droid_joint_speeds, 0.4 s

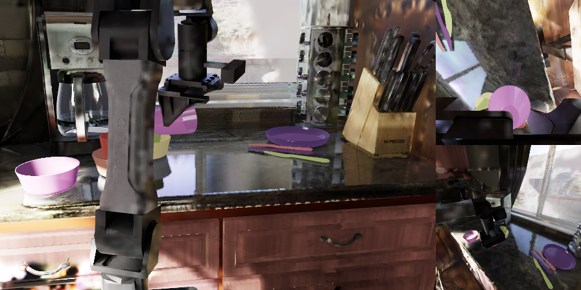R joints -20 101 105 -85 -4 94, 350 -73 137, 16 0 -99, -90 41 -14, 68. Camera -456 -73 298, 96 -11 -27, -12 -99 0

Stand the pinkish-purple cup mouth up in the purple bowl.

[0.39, -0.47, -0.07, 0.06, 0.10, -0.68, 0.22]
